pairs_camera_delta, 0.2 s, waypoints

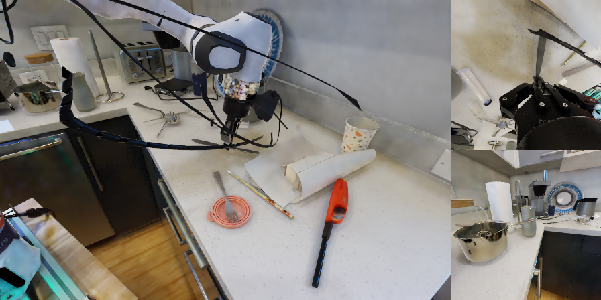R 8 -17 679, -18 78 60, -35 52 -78, 11. Camera 410, -2 -83 -56

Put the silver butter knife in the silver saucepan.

position x=-48 y=-48 z=-3 rotation rx=-0.1 ry=+1.7 rz=-0.9 grip=-11
